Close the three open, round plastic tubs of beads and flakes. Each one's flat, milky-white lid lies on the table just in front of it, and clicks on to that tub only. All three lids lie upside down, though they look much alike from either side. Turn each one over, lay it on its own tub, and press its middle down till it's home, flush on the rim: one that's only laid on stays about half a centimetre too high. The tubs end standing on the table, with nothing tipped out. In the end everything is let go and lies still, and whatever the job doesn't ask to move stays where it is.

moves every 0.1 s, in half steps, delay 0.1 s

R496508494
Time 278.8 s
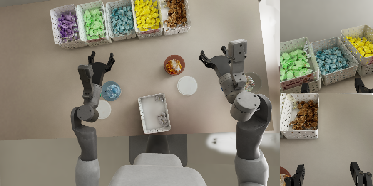C583 R549665294485558580598500519072e580655168 L439667293512527596599498488072e427658150

R493516488
R483536471504498500500
R478550461506498502500e519480437
R474566449502496502491
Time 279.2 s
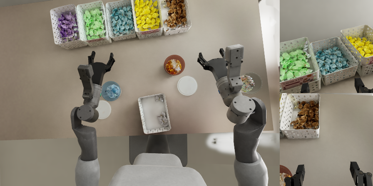C583 R546670290484555582598500519072e580653162 L439667293512527596599498488072e427658150

R474566449502498500491
R478560455502498500494
R476560455502498502494
R476562455504498500495
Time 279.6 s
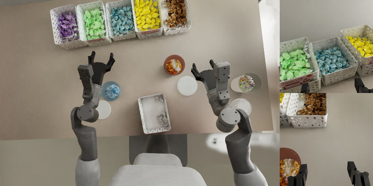C583 R542680282483551584598500520062e582650151 L439667293512527596599498488072e427658150

R476560455
R478560455500498502495
R478556457504498502495
R478556457502498502500
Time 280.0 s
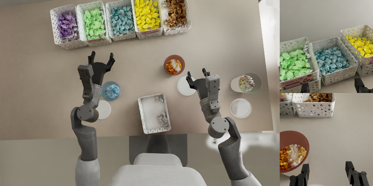C583 R537690274482548586598499521056e582647144 L439667293512527596599498488072e427658150

R485538471
R491530478500498500500
R491526480
R489530477500498500500
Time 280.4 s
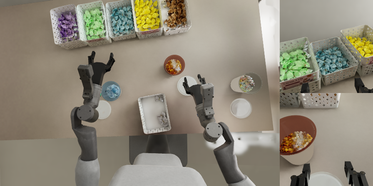C583 R535696269480547586597500522055e582645141 L439667293512527596599498488072e427658150

R491522482
R493520486502500500500
R493516488
R495516488500500500495
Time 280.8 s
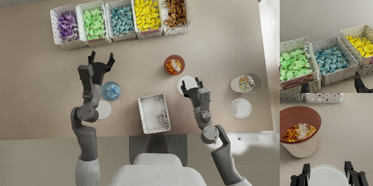C583 R534700267480546587597500523055e581645140 L439667293512527596599498488072e427658150

R494514490500500500495
R494514490
R494512490
R496508494
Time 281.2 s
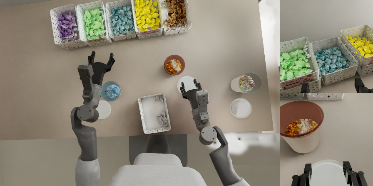C583 R533702265480545587597500523051e581645139 L439667293512527596599498488072e427658150

R498506496
hold
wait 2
R498508506498500500500
R497512514494500500500
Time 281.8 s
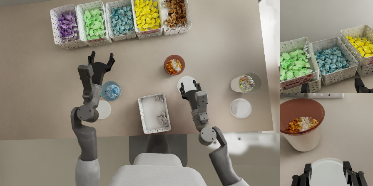C583 R532703265480546587597500523051e580646141 L439667293512527596599498488072e427658150

R494522532488500497500
R490528546482500497500
R490526548484500497500
R490522544488500497500
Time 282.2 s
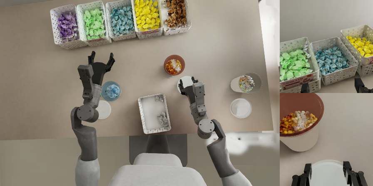C583 R531709272482556581597500523051e578650146 L439667293512527596599498488072e427658150

R493520524492498500500
R496514510
R502512492
R503510484
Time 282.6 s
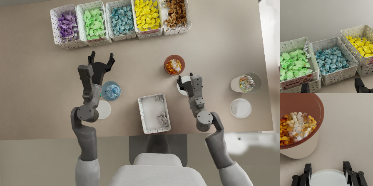C583 R531712274481558579597500523051e576652150 L439667293512527596599498488072e427658150

R506506466
R510504454
R517504437
R520504427
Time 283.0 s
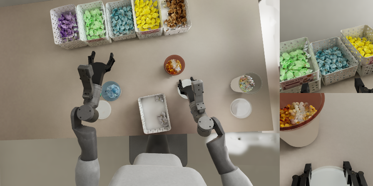C583 R532712266481558579597500523051e578649145 L439667293512527596599498488072e427658150

R512504451
R512504451
R517504439
R514504451
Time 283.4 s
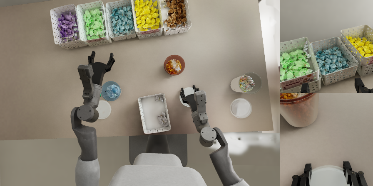C583 R535712255481558579597500523051e582642137 L439667293512527596599498488072e427658150

R514504449
R517504435
R512504449
R512504449
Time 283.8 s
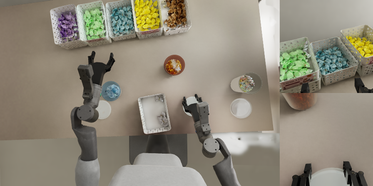C583 R537712246481558579597500523051e584635130 L439667293512527596599498488072e427658150

R517504435
R514504449
R514504449
R517504437
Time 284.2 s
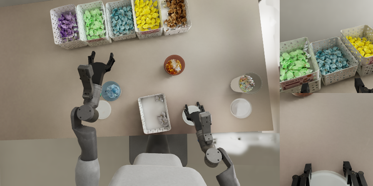C583 R540712236481558579597500523051e587628125 L439667293512527596599498488072e427658150

R512504449
R513504447
R517504435
R512506451
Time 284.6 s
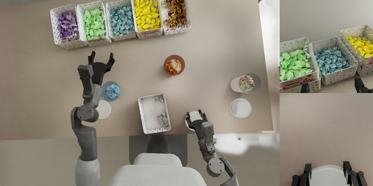C583 R542712225481558579597501523051e588622122 L439667293512527596599498488072e427658150

R512506463
R512504459
R512498463
R509492476500500498500
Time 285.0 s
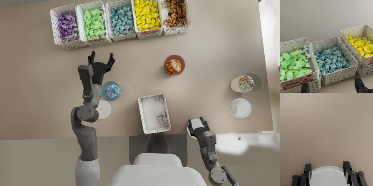C583 R544712217481558579597501523051e590616119 L439667293512527596599498488072e427658150

R505480488504502502500
R502472494506504506500
R505476486505508514500
R507480478505512522500
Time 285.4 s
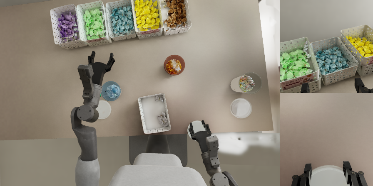C583 R544707216480554582598505520051e590612118 L439667293512527596599498488072e427658150

R510490468503516528491
R510492464502518532491
R510494462502518534490
R508494462500518534495
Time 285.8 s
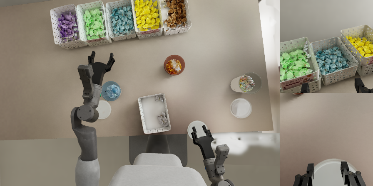C583 R546704210479547586596527508041e590609117 L439667293512527596599498488072e427658150

R508496462500516534494e520494511
R506496462500514536500e525498515
R506502464500512536495
R506504468502514536500
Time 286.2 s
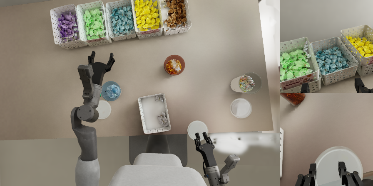C583 R548703202478541589586552497034e593608118 L439667293512527596599498488072e427658150

R505506470500514536500
R505506470500512536500
R505506472500510534500
R505506476501510530500
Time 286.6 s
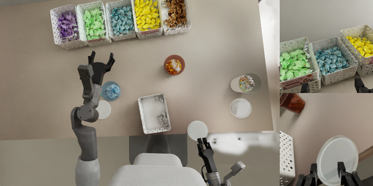C583 R549704196477534591568572490033e593610119 L439667293512527596599498488072e427658150

R503506482501508522500
R503504486501506518500
R505504488499504518500
R505504488499504518500
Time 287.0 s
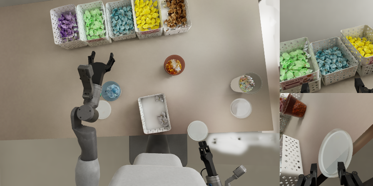C583 R550705193476530592556582487033e591611118 L439667293512527596599498488072e427658150

R506502490501506514500
R504502490501506512495
R504502492499504514495e500506504
R504502496500502508500e506504506
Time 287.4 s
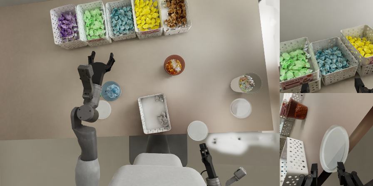C583 R551705190477528593546587485029e590612118 L439667293512527596599498488072e427658150

hold
hold
hold
hold
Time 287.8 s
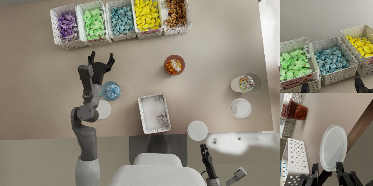C583 R551705190476528593545588485028e590613118 L439667293512527596599498488072e427658150

R500504502502502506500
R500508502502502510500
R498518500499506522500
R500524500498508532500
R498528502500508534500
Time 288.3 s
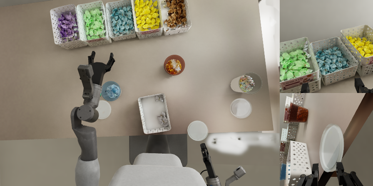C583 R551708190476524594531594484028e588617119 L439667293512527596599498488072e427658150

R498530504500508534500
R495524512499506528500
R495516520499504522500
R493508526499504516500e484514501
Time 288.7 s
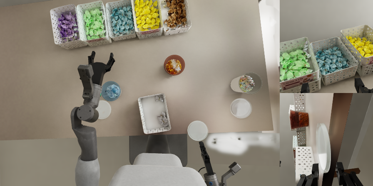C583 R550713192476520595510598482028e585622120 L439667293512527596599498488072e427658150

R491504528500502510500e484510497
R495500524
R497498520500502504500
R497498512500502502472
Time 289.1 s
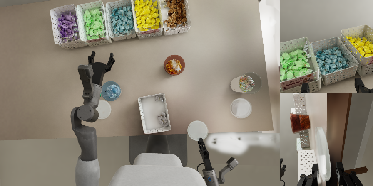C583 R549714196476519595505598482028e584624120 L439667293512527596599498488072e427658150

R500498508500500500472
R500500504500500500484
R500500502500500500492
R500494504500500498492
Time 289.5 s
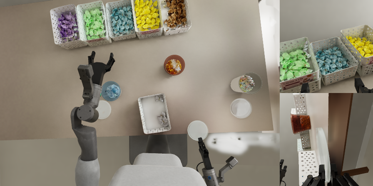C583 R549713197476519595505598482009e584624120 L439667293512527596599498488072e427658150

R500486506500500496492
R498472510503496488492
R495462514505494480493
R495460518507490474493e509470488
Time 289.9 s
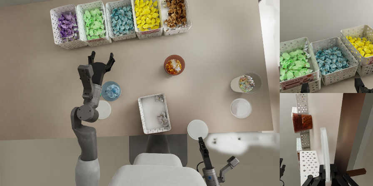C583 R548709199475519595514598484007e586621119 L439667293512527596599498488072e427658150

R493464520507488470494e508474490
R497468522510488466494
R493470522512488467494
R493472524512486467494
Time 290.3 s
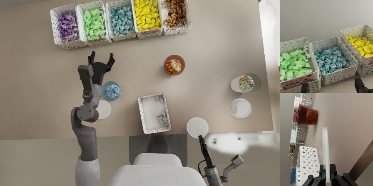C583 R547703203471519594537592492007e589617119 L439667293512527596599498488072e427658150

R493472524512486467494
R495470524512486465494
R493470524512486465494
R493470524512486467494
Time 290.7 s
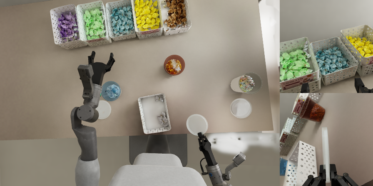C583 R545697208467520592560580504007e593614120 L439667293512527596599498488072e427658150

R493470524514486469494
R493470524514486467494
R495470524514486467494
R495470524514486467494
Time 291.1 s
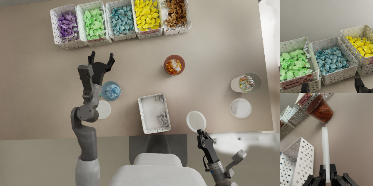C583 R543692212462520590577562518007e596611121 L439667293512527596599498488072e427658150

R495472524516486467494
R493470524516486469494
R495472524516486469494
R495472526516486467494
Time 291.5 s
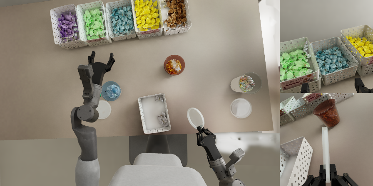C583 R542687217457520588586539533007e597609121 L439667293512527596599498488072e427658150

R495472528516488467494
R490476538518488469494
R486480547518486469494
R483484563518486469494
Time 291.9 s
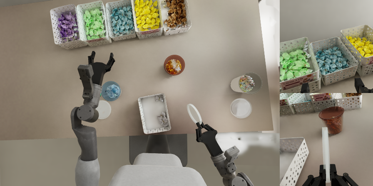C583 R539683223453522586588514545007e597609121 L439667293512527596599498488072e427658150

R483484571520488469494
R480484575522488469494
R480484575522486469494
R480484577522486469494e512548539
